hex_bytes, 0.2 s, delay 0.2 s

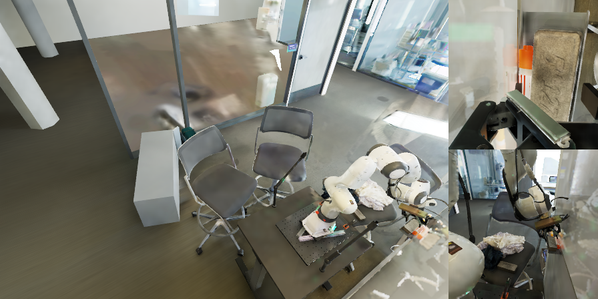R 1273 1326 751, 19 93 -31, -48 36 80, 69. Camera 1484, 0 66 75, 100 0 0

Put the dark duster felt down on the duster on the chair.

805803800800800800373
